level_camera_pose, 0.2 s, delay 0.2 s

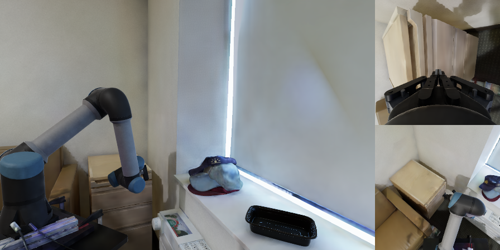R -341 553 1321, -30 70 65, 31 71 -63, 1. Camera 506, 0 13 99, 100 -2 0
R415638580470570565531571437001

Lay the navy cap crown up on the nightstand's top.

R436622561490566575531573439000
